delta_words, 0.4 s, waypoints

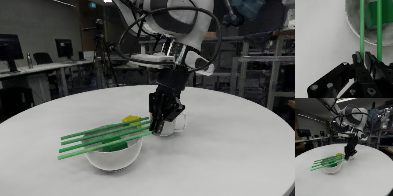R 14 207 426, -34 93 -18, -46 0 89, 13. Camera 300, -1 28 96, 100 4 0

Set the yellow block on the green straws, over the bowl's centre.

R right 3 up 38 away 29 tipaway 1 cw 11 tipright 4 open 4
